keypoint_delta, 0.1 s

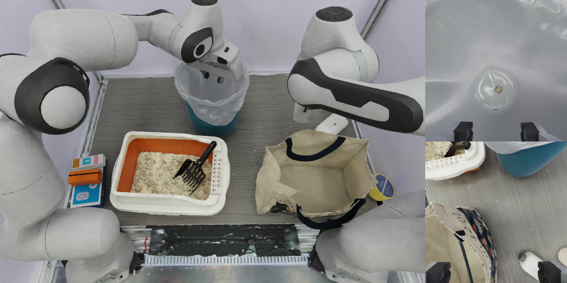R 236 618 481, 1 100 -2, 26 1 97, 77. L -16 685 653, 6 100 0, 88 -5 -48, 42. Camera 956, -2 86 50, 100 3 0

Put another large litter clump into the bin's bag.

R500500500499500496502500505 L491465467486503506492497498
